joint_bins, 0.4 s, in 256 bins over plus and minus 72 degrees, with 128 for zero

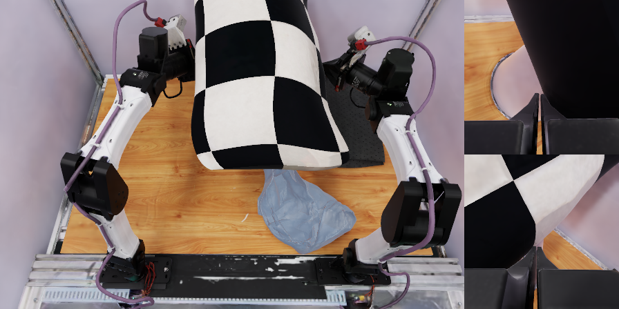R joints -3 88 75 10 -48 -9, 462 -211 345, 72 70 -3, 69 -71 11, 0. L joints -15 103 101 -22 20 -25, 486 99 318, 74 -56 -37, -34 -79 52, 0. Camera -168 5 962, 50 3 -87, 1 -100 -3

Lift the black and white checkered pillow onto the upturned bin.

120 122 129 115 118 127 92 138 122 132 120 135 132 92
